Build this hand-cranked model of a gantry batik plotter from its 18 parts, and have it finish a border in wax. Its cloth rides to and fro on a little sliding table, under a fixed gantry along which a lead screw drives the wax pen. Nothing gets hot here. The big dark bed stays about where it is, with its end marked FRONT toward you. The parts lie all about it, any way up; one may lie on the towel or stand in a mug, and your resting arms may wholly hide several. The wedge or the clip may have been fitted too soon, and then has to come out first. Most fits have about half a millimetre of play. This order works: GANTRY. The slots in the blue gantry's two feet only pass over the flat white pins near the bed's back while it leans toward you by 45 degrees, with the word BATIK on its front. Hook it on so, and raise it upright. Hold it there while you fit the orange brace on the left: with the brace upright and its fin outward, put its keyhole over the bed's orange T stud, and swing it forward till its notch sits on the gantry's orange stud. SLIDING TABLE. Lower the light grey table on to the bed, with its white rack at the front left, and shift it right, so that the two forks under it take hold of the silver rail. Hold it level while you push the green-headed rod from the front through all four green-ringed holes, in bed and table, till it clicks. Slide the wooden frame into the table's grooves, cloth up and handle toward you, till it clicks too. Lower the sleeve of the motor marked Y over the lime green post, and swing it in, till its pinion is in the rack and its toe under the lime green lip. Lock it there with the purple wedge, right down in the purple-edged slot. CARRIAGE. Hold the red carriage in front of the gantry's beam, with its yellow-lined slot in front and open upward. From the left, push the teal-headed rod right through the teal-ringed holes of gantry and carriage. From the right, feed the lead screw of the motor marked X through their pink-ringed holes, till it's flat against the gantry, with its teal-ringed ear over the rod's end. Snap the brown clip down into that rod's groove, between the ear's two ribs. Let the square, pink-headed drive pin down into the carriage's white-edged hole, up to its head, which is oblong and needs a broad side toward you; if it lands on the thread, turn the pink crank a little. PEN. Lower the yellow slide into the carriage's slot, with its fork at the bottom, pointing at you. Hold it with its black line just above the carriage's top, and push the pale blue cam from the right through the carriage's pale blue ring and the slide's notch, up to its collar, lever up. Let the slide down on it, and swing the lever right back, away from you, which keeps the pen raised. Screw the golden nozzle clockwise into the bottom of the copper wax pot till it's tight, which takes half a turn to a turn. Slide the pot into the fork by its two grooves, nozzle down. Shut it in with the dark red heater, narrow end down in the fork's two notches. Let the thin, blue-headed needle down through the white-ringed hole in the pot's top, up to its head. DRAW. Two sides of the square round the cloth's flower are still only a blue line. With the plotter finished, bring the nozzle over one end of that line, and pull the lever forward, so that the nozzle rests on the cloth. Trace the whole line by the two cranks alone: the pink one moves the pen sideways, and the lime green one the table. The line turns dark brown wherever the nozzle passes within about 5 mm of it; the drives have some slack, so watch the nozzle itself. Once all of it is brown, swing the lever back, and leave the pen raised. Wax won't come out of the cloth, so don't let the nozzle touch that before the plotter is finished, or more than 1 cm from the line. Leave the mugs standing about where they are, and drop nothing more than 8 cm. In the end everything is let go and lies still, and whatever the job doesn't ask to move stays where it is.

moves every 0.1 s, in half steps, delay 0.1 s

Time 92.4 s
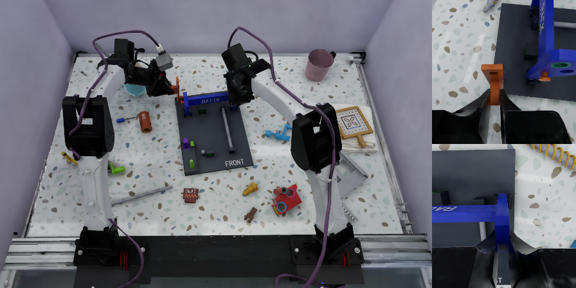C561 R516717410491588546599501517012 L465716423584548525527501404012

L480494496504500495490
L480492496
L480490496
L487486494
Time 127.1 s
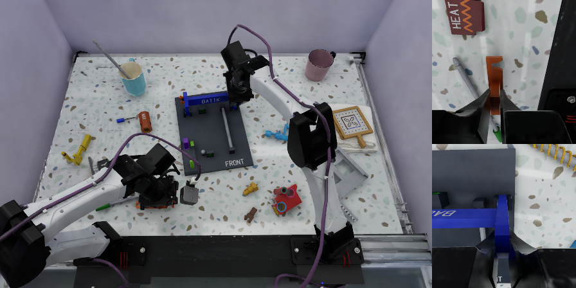C561 R516717411491590542599501517012 L458726324526597503500503400012

L492506499
hold
hold
hold
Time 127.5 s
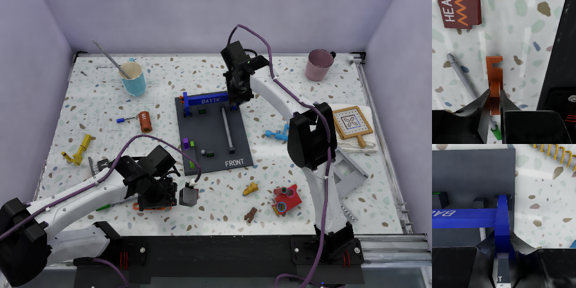C561 R516717411491590542599501517012 L457727324523597503500503400012

hold
L506506502500502496490
L509512504501502492490
L511514505500502491490
L510514502500502491490
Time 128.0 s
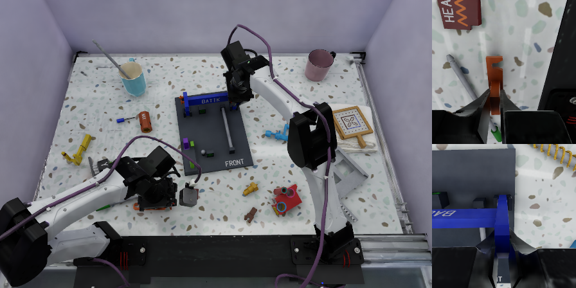C561 R516717411491590542599501517012 L457729324524597503500503400012

L508512501499502493490
L504516500498502495490
L503514499498502495490
L503510499
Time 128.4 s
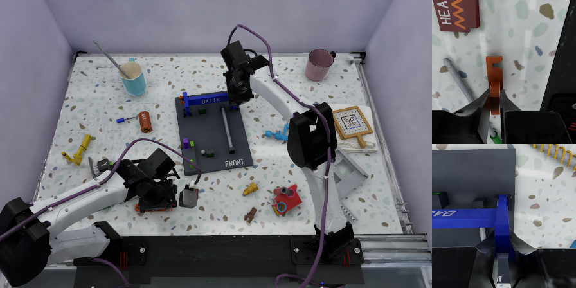C561 R516717411491590542599501517012 L457731324525597504501504400012

L504504502499500497490
L504500502
hold
hold
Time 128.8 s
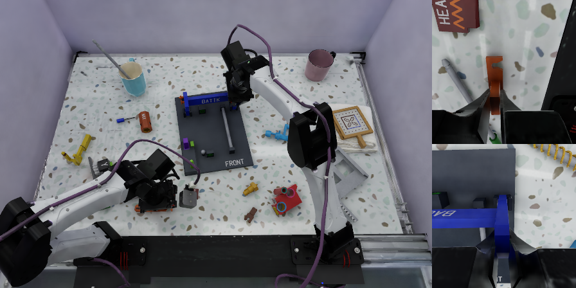C561 R516717411491590542599501517012 L458731324526597504501504400012

hold
L503500499498502499526
L503500499498502499526
L503500499498502499524
hold
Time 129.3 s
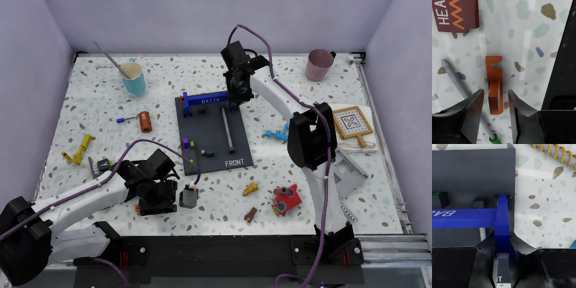C561 R516717411491590542599501517012 L458731323526597503501503400036

hold
hold
hold
L493500495497500503500
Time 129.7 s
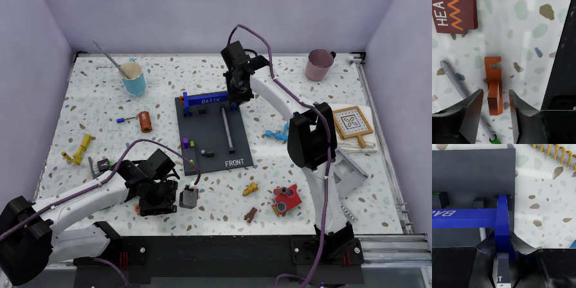C561 R516717411491590542599501517012 L458731323526597503500503400036

L486500487495498507500
L489464491498494506500
L492428494502492505500
L499406502504492515500
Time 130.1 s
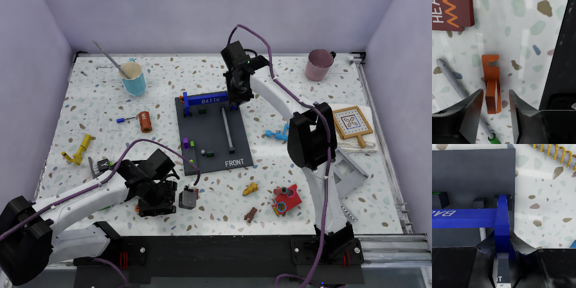C561 R516717411491590542599501517012 L457729323525597501501501400036

L503404503505490524500
L499432493499492541500
L492456488496492555500
L490472489495490561500
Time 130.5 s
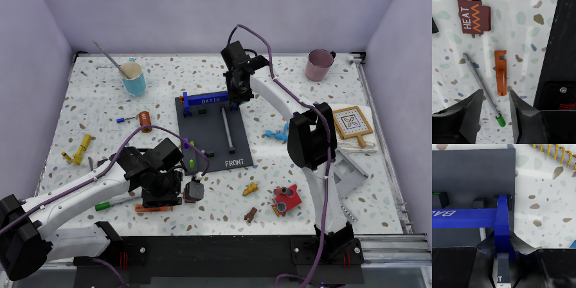C561 R516717411491590542599501517012 L462716324515599503499503400036

L492476494500490561500
L493480497502490560500
L493482497504492561500
L494488499504492561500
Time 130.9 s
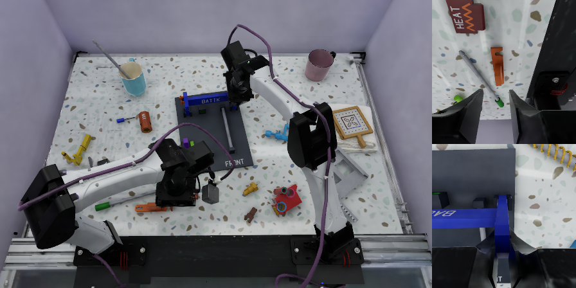C561 R516717411491590542599501517012 L466715324490599500498500400036

L497490501507492560500
L503504503508494556500
L507514505510498548500
L504512506509500539500
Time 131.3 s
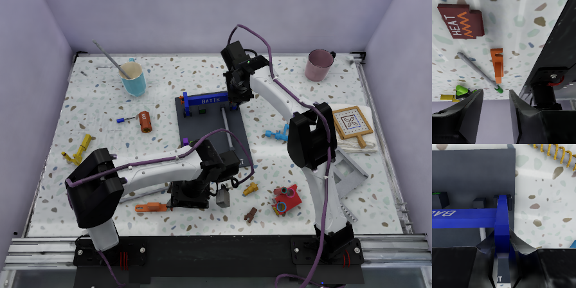C561 R516717411491590542599501517012 L470719325466594499499499400036

L485508504507498529500
L473502501507498523500
L463498499507498518500
L460502498505500518500
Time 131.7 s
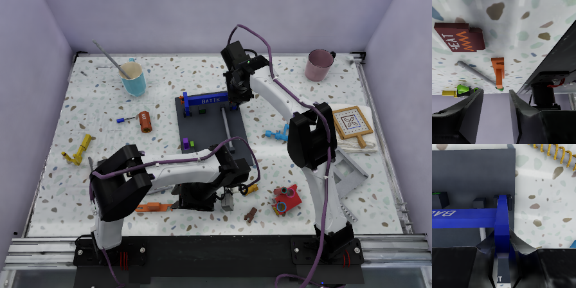C561 R516717411491590542599501517012 L471722325459591499499499400036

L460504498504500517500
L466504498504500515500
L470504500504500515500
L469506502504500515500
